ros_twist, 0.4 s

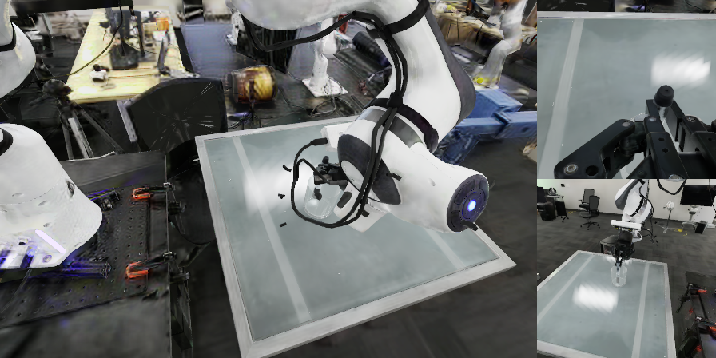R 576 -38 132, 1 82 -58, 100 1 2, 15. Camera 290 -429 548, 25 66 -71, 96 -29 7

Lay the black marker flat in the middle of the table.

twist: {linear: {x: 0.040, y: 0.027, z: 0.193}, angular: {x: -0.49, y: -0.01, z: 0.00}}
gripper: {position: 0.000}
